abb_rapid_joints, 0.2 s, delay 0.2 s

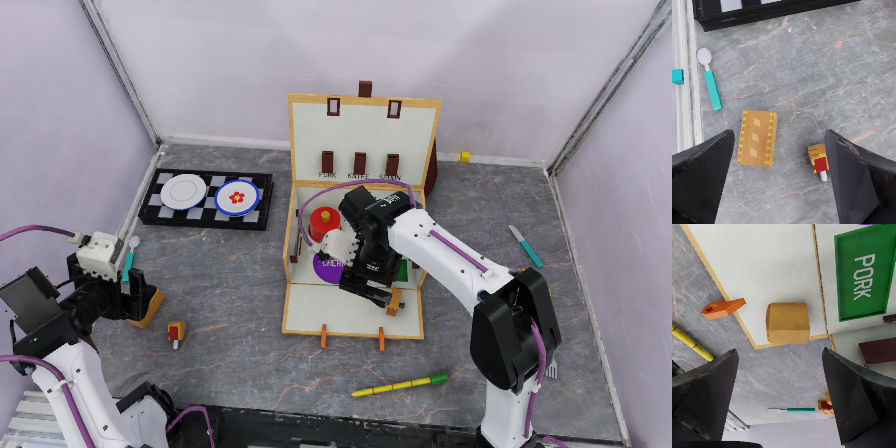R joints 38 112 95 -69 -3 -38, 286 -90 114, 1 8 -100, 98 -22 -1, 74. L joints 47 44 36 -37 44 38, 221 390 173, 86 -11 -50, -15 -99 -5, 76. Camera -83 -12 884, 55 3 -83, 8 -100 2
T_ROB_R: MoveAbsJ [38.2,112.3,94.8,-69.4,-3.2,-38.3], vmax, fine, tool0;
T_ROB_R: g_MoveTo 73.9;
T_ROB_L: MoveAbsJ [47.0,44.0,36.1,-36.9,44.3,38.3], vmax, fine, tool0;
T_ROB_L: g_MoveTo 75.9;

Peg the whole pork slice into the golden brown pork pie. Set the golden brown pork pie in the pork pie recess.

T_ROB_R: MoveAbsJ [37.8,114.4,92.7,-67.9,0.0,-39.0], vmax, fine, tool0;
T_ROB_R: g_MoveTo 74.9;
T_ROB_L: MoveAbsJ [58.5,59.9,34.3,-35.5,55.0,57.4], vmax, fine, tool0;
T_ROB_L: g_MoveTo 76.4;
